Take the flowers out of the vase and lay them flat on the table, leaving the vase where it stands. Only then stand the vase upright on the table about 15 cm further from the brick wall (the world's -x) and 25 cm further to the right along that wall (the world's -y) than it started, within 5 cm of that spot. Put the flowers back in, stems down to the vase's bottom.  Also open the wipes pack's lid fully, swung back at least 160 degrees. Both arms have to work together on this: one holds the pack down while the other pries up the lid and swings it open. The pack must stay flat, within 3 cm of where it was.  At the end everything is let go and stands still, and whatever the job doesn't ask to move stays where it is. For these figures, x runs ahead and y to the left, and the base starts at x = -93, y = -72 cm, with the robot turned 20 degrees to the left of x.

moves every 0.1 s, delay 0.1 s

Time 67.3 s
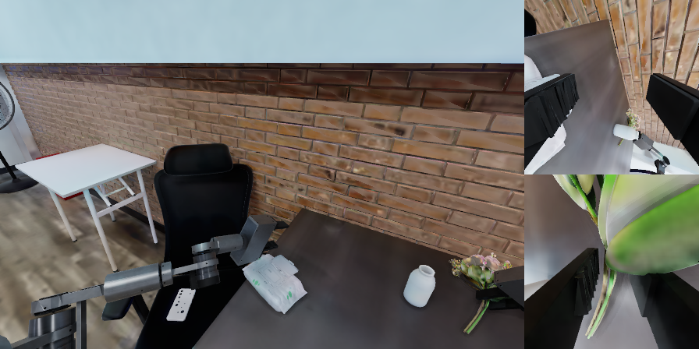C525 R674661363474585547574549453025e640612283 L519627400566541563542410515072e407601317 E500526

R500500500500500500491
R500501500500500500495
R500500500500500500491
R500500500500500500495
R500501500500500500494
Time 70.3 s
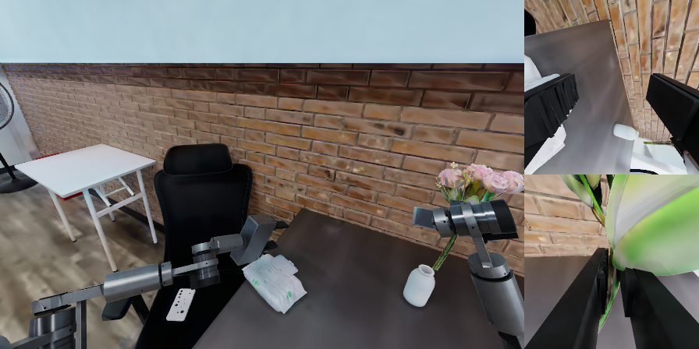C526 R633593371574537557567474430011e620614299 L519627400566541563542410515072e407601317 E500526

R476495499513501480500
R485499499508500487500
R492502499504500492500
R497501500502500496500
hold
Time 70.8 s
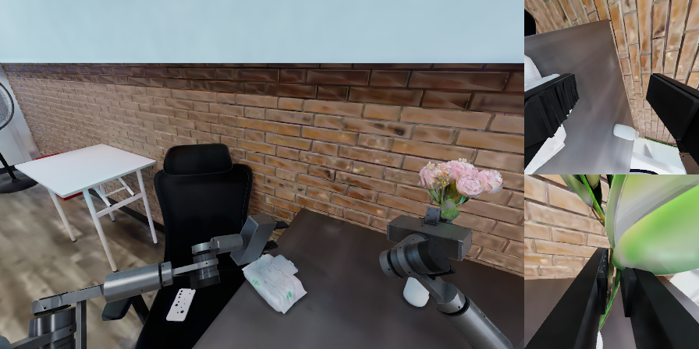C526 R625591372579511560560471426011e619617296 L519627400566541563542410515072e407601317 E500526

hold
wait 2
R501506500
R501511501
R501514500
R501514500501500501500
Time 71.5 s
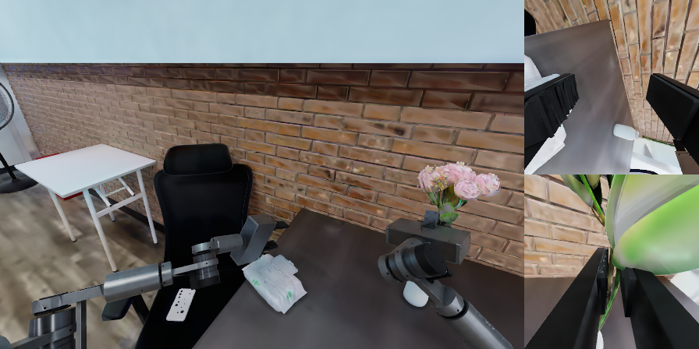C526 R626593372579510560560471425011e619618294 L519627400566541563542410515072e407601317 E500526

R502515499
R502515498502500501500
R501517498503500501500
R501519497503500501500
R501522497503500502500
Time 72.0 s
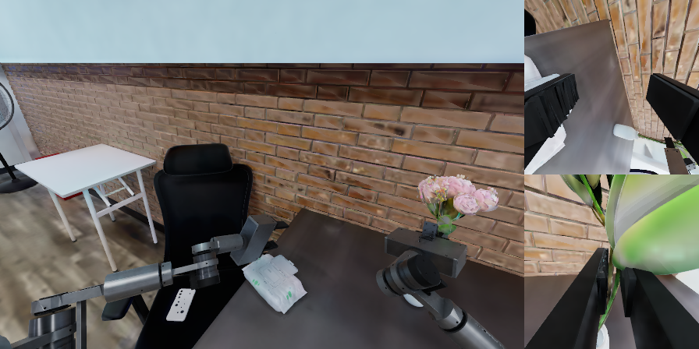C526 R627603371579509560561477424011e622620288 L519627400566541563542410515072e407601317 E500526

R501526497504500502500
R502528497505500502500
R502529497504500503500
R501528497504500503500
R501527498505500502500
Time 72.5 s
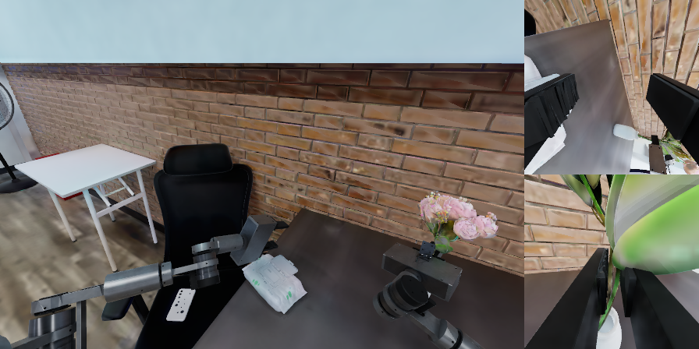C525 R627617370579507561562488422011e623622281 L519627400566541563542410515072e407601317 E500526

R501525498504500502500
R501522498503500502500
R501517498
R500512498502500501500
R500508499
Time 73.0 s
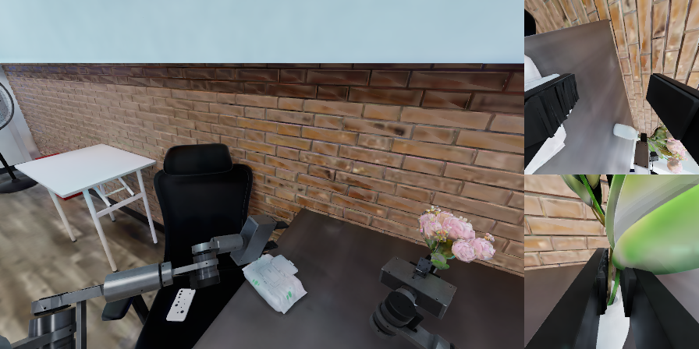C525 R628627369579506562562495422011e623624278 L519627400566541563542410515072e407601317 E500526

R500505499
hold
hold
hold
hold
R501500499500500500540
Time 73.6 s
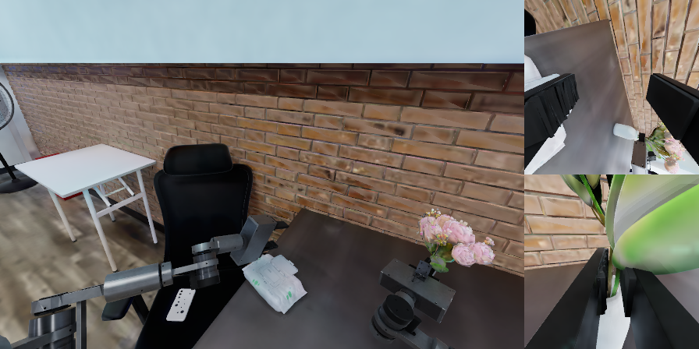C525 R628628369578506562562495422011e623624277 L519627400566541563542410515072e407601317 E500526

R502500498500500500540
R502499497500500500538
R502498497500500500522
R502497496
R501496495
